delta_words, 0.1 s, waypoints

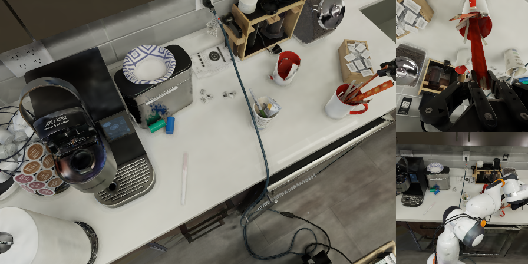R 539 628 503, -47 80 38, -56 6 -83, 24. Camera 902, 0 90 43, 100 0 0

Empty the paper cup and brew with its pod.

R left 2 down 27 away 1 tipaway 1 cw 1 close 24
